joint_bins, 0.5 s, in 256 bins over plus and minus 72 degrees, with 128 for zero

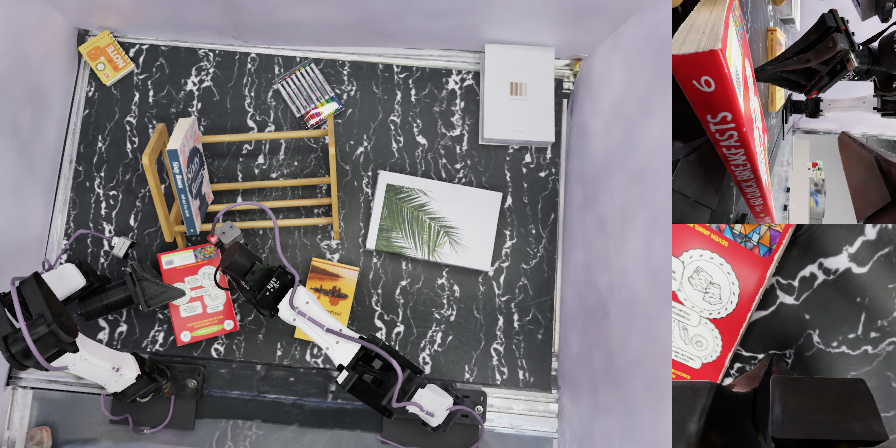R joints 58 122 86 -20 -10 18, 226 139 26, 13 55 -83, 72 -63 -30, 0. L joints 38 116 40 -75 78 66, 196 255 74, 46 -88 -10, -2 -12 99, 91. Camera 212 -69 1231, 13 1 -99, 8 -100 0

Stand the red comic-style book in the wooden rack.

128 128 128 128 129 128 0 128 127 127 128 128 128 247
